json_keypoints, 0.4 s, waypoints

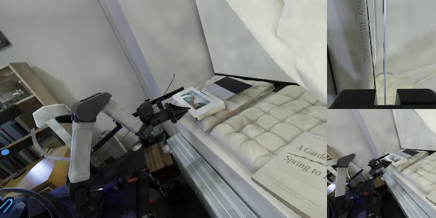R 495 184 138, 100 0 -1, 1 -2 100, 2. Camera 400 -387 457, -1 91 -42, 90 -17 -39
{"arm": {"points": [374.5, 184.1, 138.8, 494.4, 184.5, 127.0, 494.6, 184.0, 148.6]}}

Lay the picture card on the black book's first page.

{"arm": {"points": [376.8, 181.3, 120.8, 496.3, 180.2, 105.9, 497.1, 180.5, 125.8]}}
